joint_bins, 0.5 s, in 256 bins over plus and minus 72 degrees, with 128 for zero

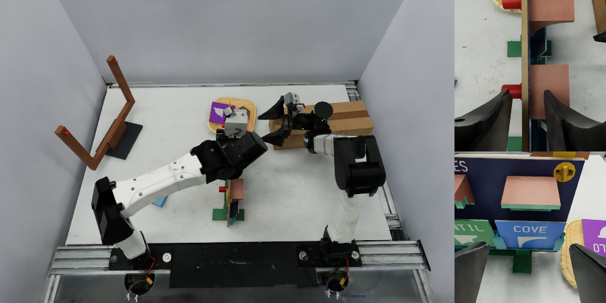R joints 4 113 59 65 -83 12, 393 -105 181, 3 100 3, 100 -3 0, 82. L joints -63 96 93 -53 -46 -44, 273 5 236, 82 -1 -58, -5 -100 -4, 35. Camera -161 5 959, 51 1 -86, -1 -100 -2

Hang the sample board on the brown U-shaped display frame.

128 128 128 128 128 128 234 130 128 123 133 129 130 98
